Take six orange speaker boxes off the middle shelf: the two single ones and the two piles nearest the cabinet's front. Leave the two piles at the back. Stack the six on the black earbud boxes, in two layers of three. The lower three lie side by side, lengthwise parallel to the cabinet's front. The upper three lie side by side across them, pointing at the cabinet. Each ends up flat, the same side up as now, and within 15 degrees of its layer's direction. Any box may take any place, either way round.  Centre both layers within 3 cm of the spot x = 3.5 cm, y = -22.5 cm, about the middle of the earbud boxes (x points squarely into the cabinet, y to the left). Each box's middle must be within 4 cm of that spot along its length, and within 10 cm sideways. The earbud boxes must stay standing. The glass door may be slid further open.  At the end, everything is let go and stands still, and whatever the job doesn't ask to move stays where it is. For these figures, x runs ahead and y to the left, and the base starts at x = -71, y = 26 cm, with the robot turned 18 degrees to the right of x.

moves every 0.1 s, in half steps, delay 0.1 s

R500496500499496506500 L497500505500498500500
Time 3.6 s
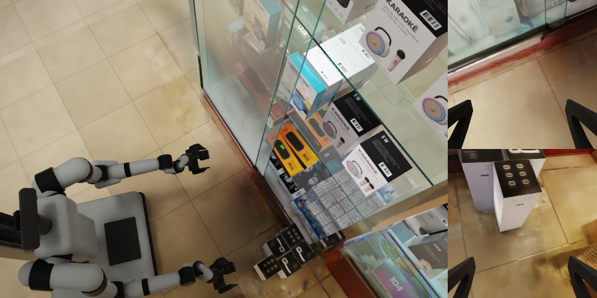C571 R507938260575566506525481405089e392883242 L476937394569567528520520404089e364883358

R500492502498494510500 L491502512500496500500
R501476502492486519500 L480500526500488502500
R503462505490480526500 L468500540500482502500
R506444501484472531500 L451504552498476501500
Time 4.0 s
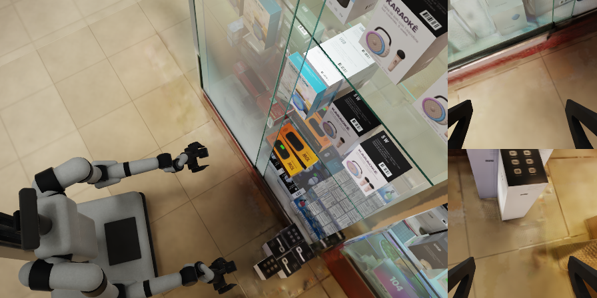C571 R505937260563577508536480409089e397878238 L473936399567567533526520406089e363884357

R503436497479466536500 L439506560495472503500
R496428491477462536500 L421508572493466503500e482520465
R494422482476460533500 L415506575493462503500e487520458
R484426472477460529500 L405510572491460502500
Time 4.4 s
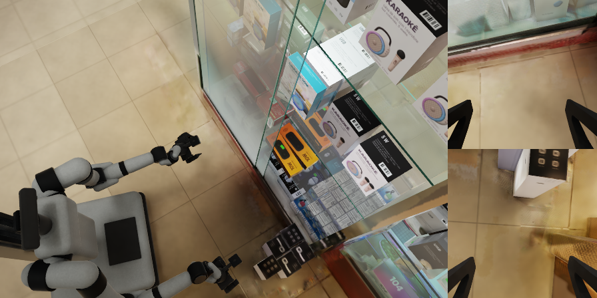C571 R502925261537592509565481426089e409862228 L459936414557569545548517414089e360886353

R481426469478460526500 L400512567491462504500
R478424464481462520500 L393508571493460503500
R476422463484462515500 L389508571493460503500e502508464
R474422463489462510500 L383512563490460500500e507506461
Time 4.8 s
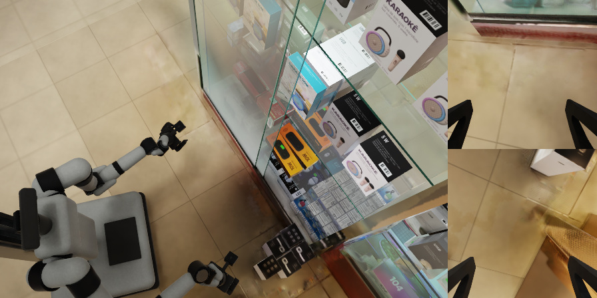C571 R495913255518598504585486450089e415840217 L437937430541572556570515430089e359888348

R469424466491462510500 L382512557490460500500
R462428462494462509500 L377512551490460500500
R459428464496462507500 L373510552490460498500
R451428462501464506500 L365508550490460498500
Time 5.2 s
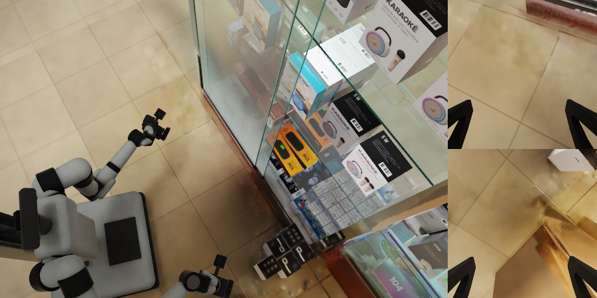C571 R487899249510599504597492476089e411822208 L412938442525575561587509452089e360888344

R445430464504466507500 L362510544490462498500e516494492
R436430466510470509500 L362508537492462498500e520492492
R432430468515472508500 L366510528491462496500
R422422472523474505500 L367510522491464494500
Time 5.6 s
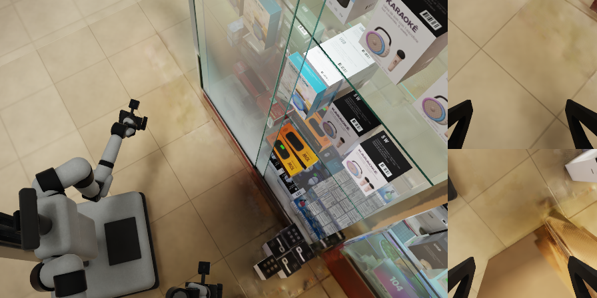C571 R474886244502599513600498500089e398805199 L381939451508579561597507478089e360888343

R420414473530478505500 L359508522494464492500
R423412478534484504500 L365508514493468494500
R422418482536490504500 L376504512495470495500
R427436489534494506500 L404502508497478495500
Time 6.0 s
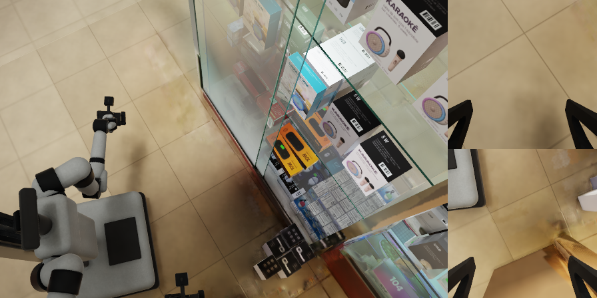C571 R457870240495593536599500513089e382789196 L352942453496581558600503503089e359887345

R440446494532496505500 L421502504499482496500
R461460499522498503500 L450500503499490496500e500496508
R475474500514500501500 L467502500499494498500
R487486501508500500500 L491498502
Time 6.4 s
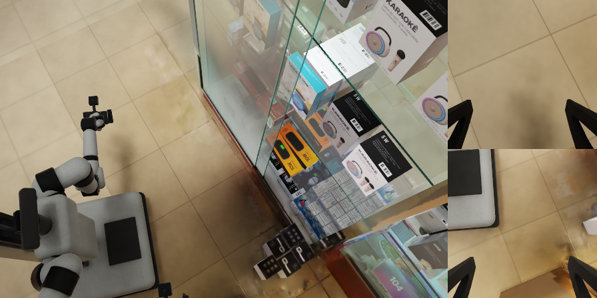C571 R448862240492586551599500515089e372781198 L339942453492582557599501513089e357886347

R495494503
R499496504 L503500503
R501496504 L503500503
R501498504 L503500503
R501498504
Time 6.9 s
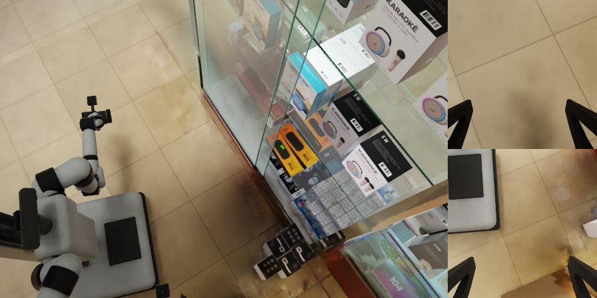C571 R447862240492585552599500515089e371780198 L339942453492582557599500513089e357886348

R499498504
B505501502
B510502503
B514503503
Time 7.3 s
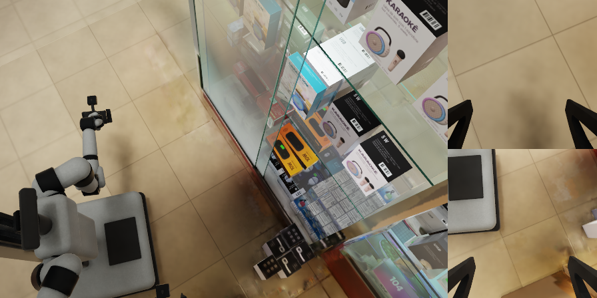C571 R448862240492585552599500515089e372780199 L340942454493582557599500513089e358886348

B517504503
B518505504
B518505504
B519505504
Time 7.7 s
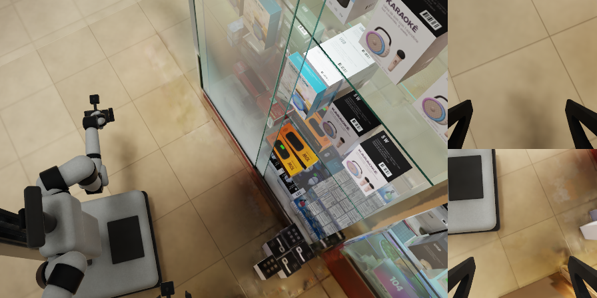C571 R452862243492585552599500516089e376780200 L343942456492582557599500513089e362886350

B519505504
B519505503
B519506503
B518506504
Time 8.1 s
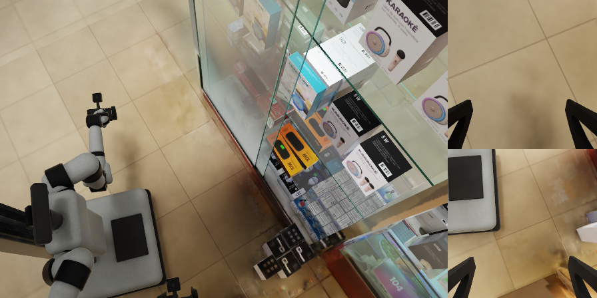C571 R457862246491585552599500517089e381780203 L346942458492582557599500514089e366886352

B518506504
B518505504
B518505504
B519505503
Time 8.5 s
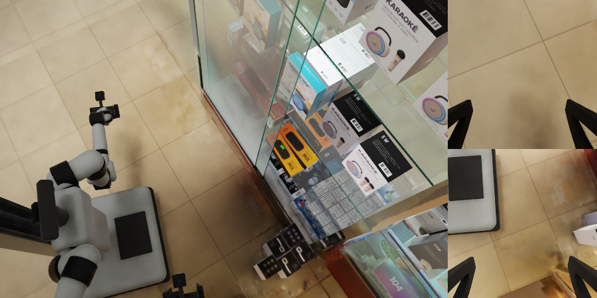C571 R462862249491585552598500517089e386780206 L349942460491582557599500515089e369886355

B519505503
B519505504
B518505504
B518505504
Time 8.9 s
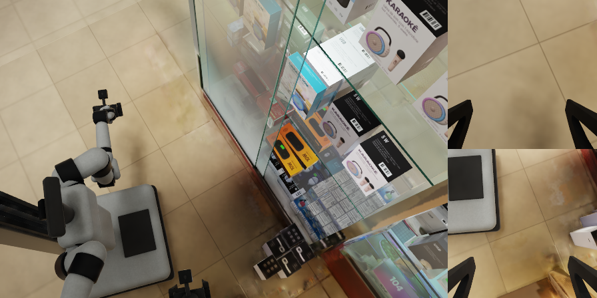C571 R467862252490585552598500518089e391780208 L352942462491582556599500516089e373886357

B518505504
B518505504
B519506504
B519506503
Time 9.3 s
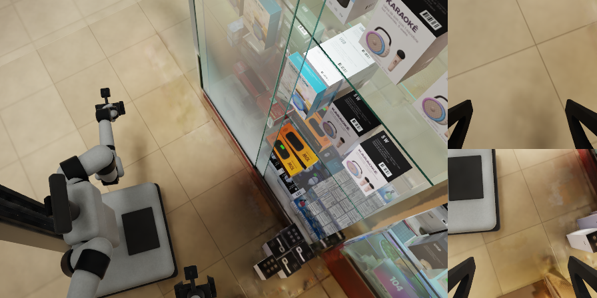C571 R471862255490585552598500519089e396780211 L355942465490582556599500516089e377886359

B519506503
B519505504
B518505504
B518505504
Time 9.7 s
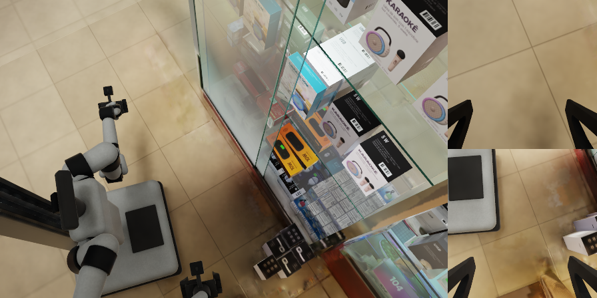C571 R476862258490585552598500520089e401780213 L358942467490582556599500517089e381886362

B518505504
B518505503
B519505503
B519505504
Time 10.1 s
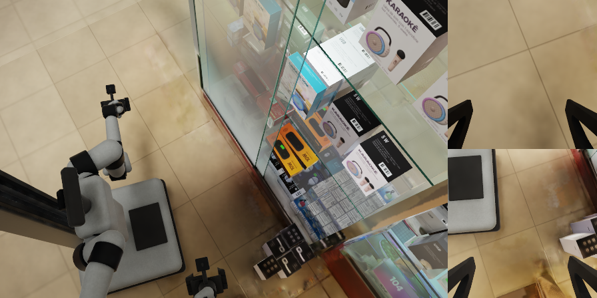C571 R480862261489585552598500520089e406780216 L361942469490582556598500518089e385886364

B519505504
B519505504
B518505504
B518506504
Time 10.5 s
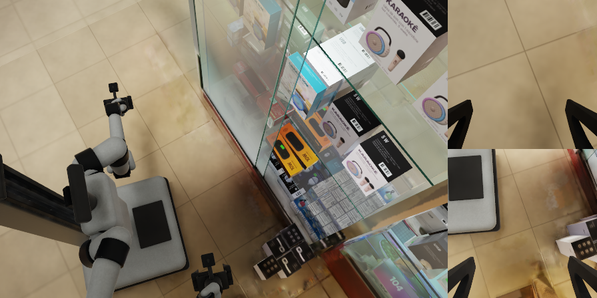C571 R485862265489585552598500521089e411780219 L364942472489582556598500519089e389886367

B518506503
B518506503
B519505504
B519505504
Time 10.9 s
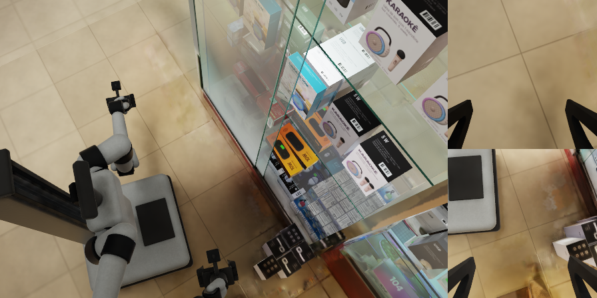C571 R489862268488585551598500522089e416780221 L367942474489582556598500519089e392886370

B519505504
B519505504
B518505503
B518505503
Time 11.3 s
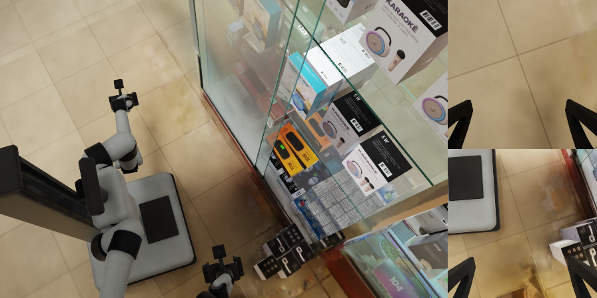C571 R494862271488585551597500523089e421780224 L370942476488582556598500520089e396886372

B518505504
B518505504
B519505504
B519505504
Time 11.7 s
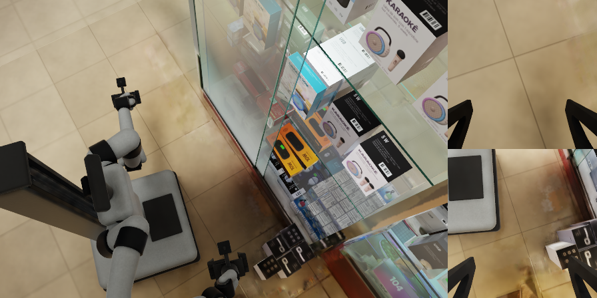C571 R499862275488585551597500524089e426780227 L373942479488582556598500521089e400886375

B519505503
B519505503
B518505504
B518506504
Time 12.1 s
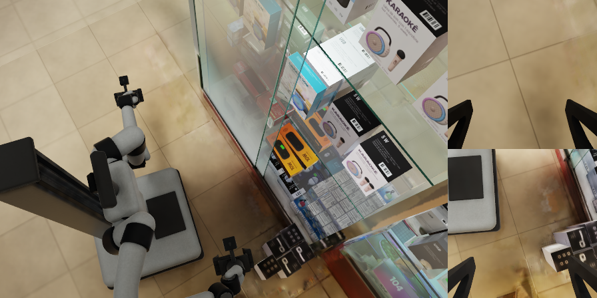C571 R503862278487585551597500524089e431780230 L376942481487582556598500522089e404886377

B518506504
B518506504
B519505504
B519505503
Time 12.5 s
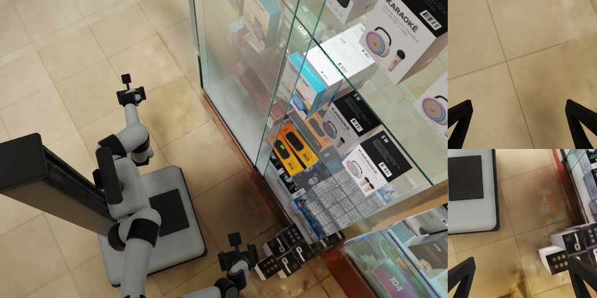C571 R507862282487585551597500525089e436780233 L379942484487582556597500523089e407886380

B519505503
B519505503
B518505504
B518505504
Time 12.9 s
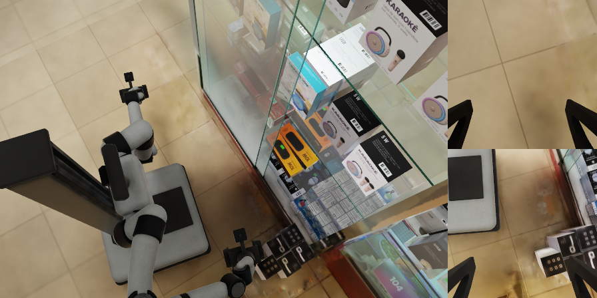C571 R512862285486585551597500526089e440780236 L382942486487582556597500523089e411886383

B518505504
B518505504
B519505504
B519505504
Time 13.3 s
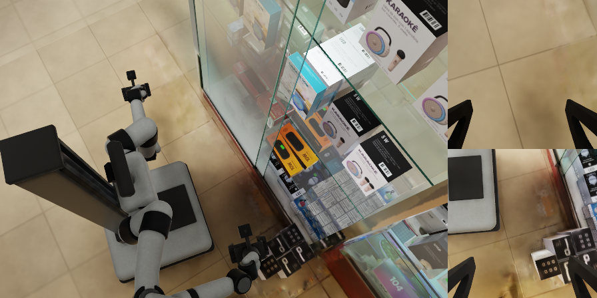C571 R516862289486585551596500526089e445780238 L385942489486582555597500524089e415886385

B519505503
B519505503
B518505504
B518505504
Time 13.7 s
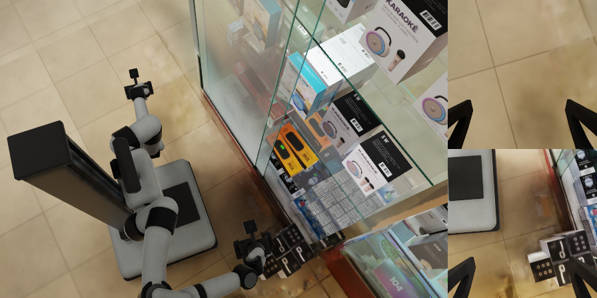C571 R521862292486585551596500527089e450780241 L388942491486582555597500525089e418886388

B518506504
B519506504
B519506503
B519505503
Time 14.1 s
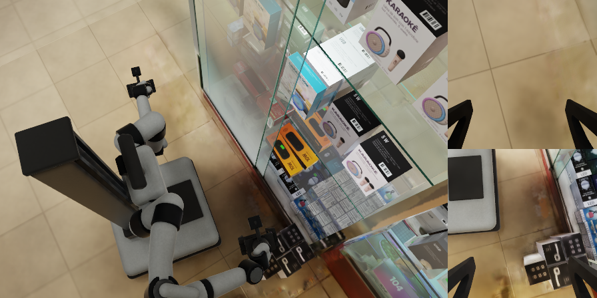C571 R525862296485585551596500528089e455780245 L390942494485582555597500525089e422886391

B519505504
B518505504
B518505504
B518505504
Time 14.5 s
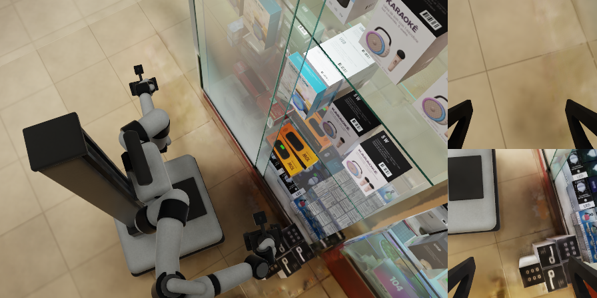C571 R529862299485585550596500529089e459780248 L393942496485582555596500526089e425886394

B519505504
B519505503
B519505503
B519505503
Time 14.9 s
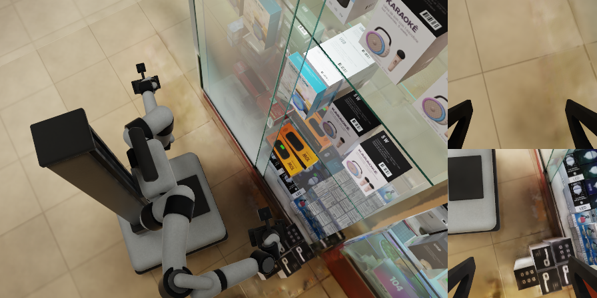C571 R534862303484585550596500529089e464780251 L396942499484582555596500527089e429886397

B518505504
B518505504
B518505504
B519505504
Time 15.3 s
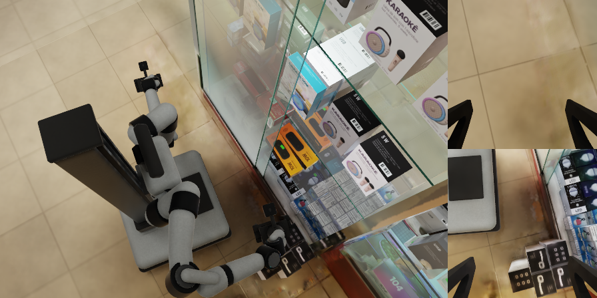C571 R538862307484585550595500530089e469780254 L398942501484582555596500528089e432886400

B519505504
B519505504
B519505503
B518505503
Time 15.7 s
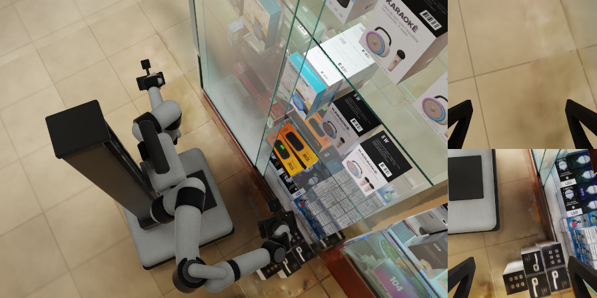C571 R542862310484585550595500531089e473780257 L401942504484582555596500528089e436886402

B518505504
B518505504
B519505504
B519506504
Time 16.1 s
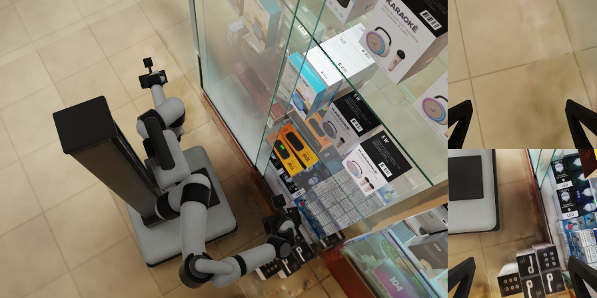C571 R546862314483585550595500532089e478780260 L404942507483582555596500529089e439886405

B519506503
B519506503
B519505503
B519505504
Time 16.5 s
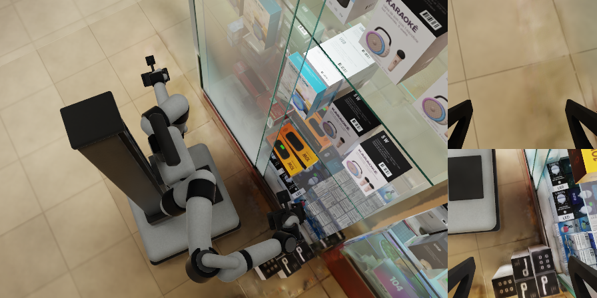C571 R550862318483585550595500532089e482780264 L407942510483582555595500530089e443886408

B518505504
B518505504
B518505504
B518505504
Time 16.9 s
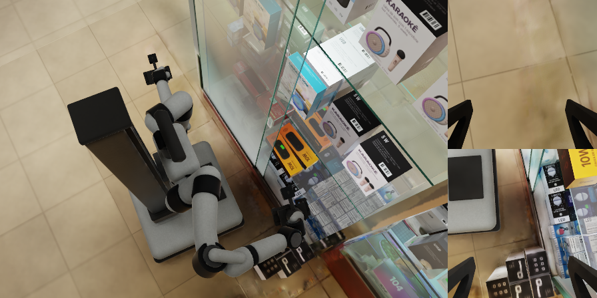C571 R554862322483585550594500533089e487780267 L409942512482582554595500531089e446886411

B519505504
B519505504
B519505503
B519505503
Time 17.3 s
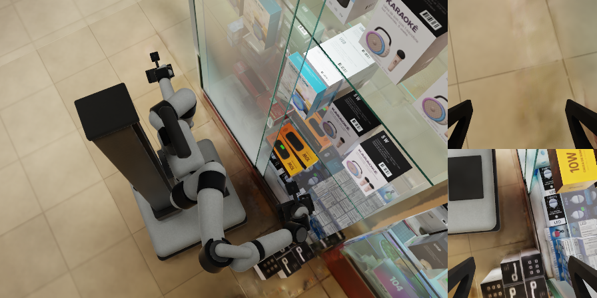C571 R559862326482585550594500534089e492780270 L412942515482582554595500531089e450886414

B519505503
B519505504
B518505504
B518505504
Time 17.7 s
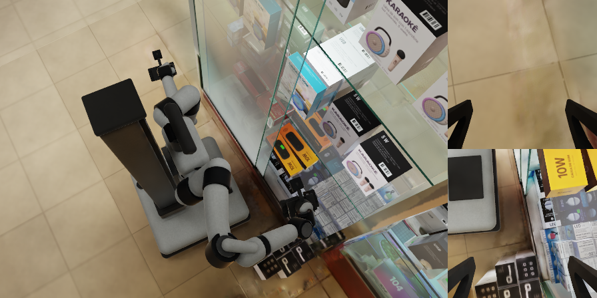C571 R563862330482585549594500534089e496780273 L415942518481582554595500532089e453886417

B513504503
B509503501
B505502501
hold
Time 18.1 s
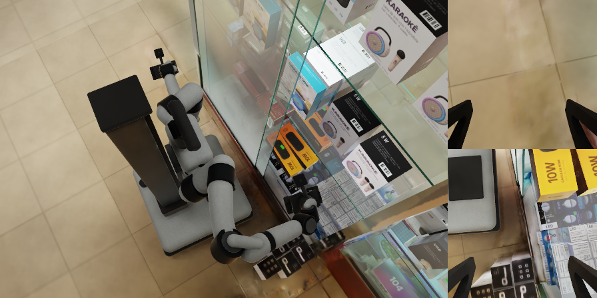C571 R565862332482585549594500535089e499780276 L416942520481582554595500532089e455886419

hold
hold
hold
R507502523501498498479
R512502545502496496479
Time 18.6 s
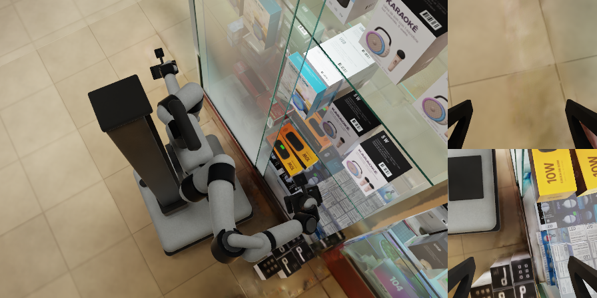C571 R565862332482585549594500535079e501781276 L416942520481582554595500533089e455886420

R524504591502492492489
R531506623503490488500
R531508642507486485500
R528514643506486487500
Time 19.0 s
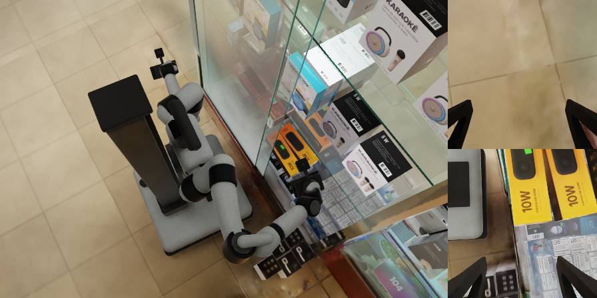C571 R572862353485585550592493539067e511790277 L416942520481582554595500533089e455886420

R532514645506488487500
R532510649508488488500
R530510649508488488500
R531508647506490487500
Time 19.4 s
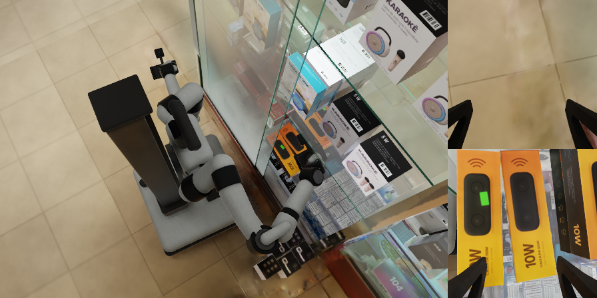C571 R579864382489585552587483546067e529806286 L416942520481582554595500533089e455886420

R527500647505490489500
R529492646503492488500
R523484621501494489500
R511484595497496492500
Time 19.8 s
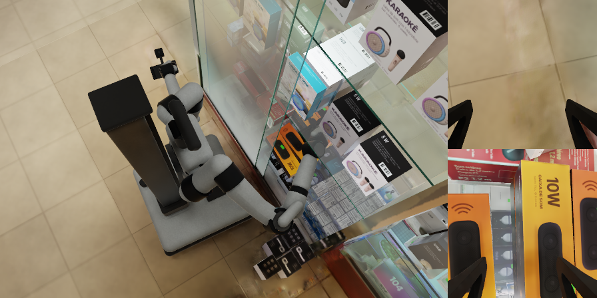C571 R585864409493584553583476550067e542819303 L416942520481582554595500533089e455886420

R505496560
R508506535
R505510513
R504508502
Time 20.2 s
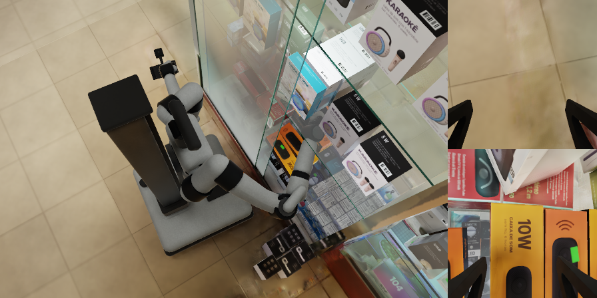C571 R585864417494585552582475551067e545821312 L416942520481582554594500533089e455886420

R504504497
R504504497
R504504497
R501502498
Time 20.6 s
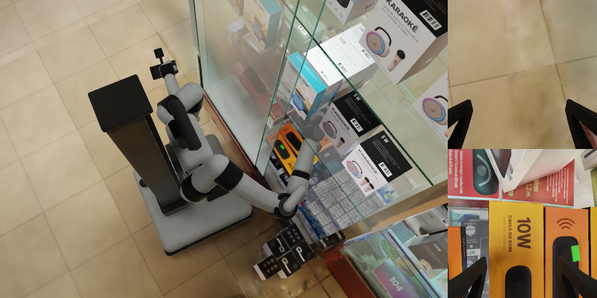C571 R586864417494585552582475551067e545821313 L416942520481582554594500533089e455886420

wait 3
R501508498499500497500
R502512496
R499512497
R500512500
